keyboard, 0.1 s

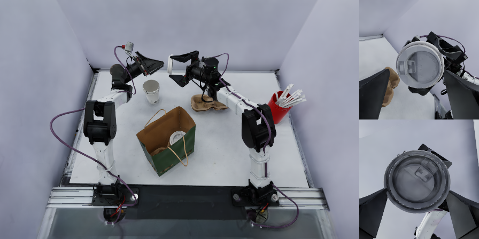R -33 667 681, -81 7 59, -10 96 -26, 90. L -92 666 698, 84 -25 49, 12 -78 -61, 86. Camera 965, 0 86 52, 100 1 0

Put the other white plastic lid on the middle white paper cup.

R> x4 L> d2 w1 e1
